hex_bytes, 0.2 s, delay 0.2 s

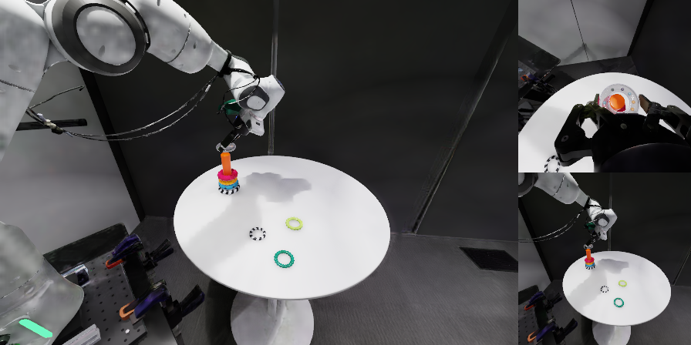R -151 318 787, -64 75 18, 28 1 96, 86. Camera 544, 0 49 87, 100 0 0

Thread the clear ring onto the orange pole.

8028007FA80080080078D
